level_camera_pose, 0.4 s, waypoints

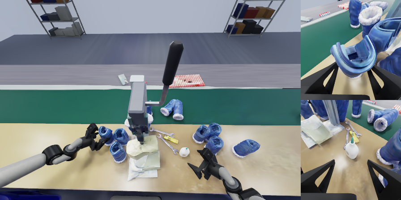R 222 667 168, -56 58 59, 72 0 69, 88. L -283 657 294, 60 55 57, 69 0 -73, 72. Camera 739, -1 76 65, 100 2 0
R556667292444558559572500569088 L429664323560555557569500427072

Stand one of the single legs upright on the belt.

R556667292444558559572500569090 L429664323561556557568500427031
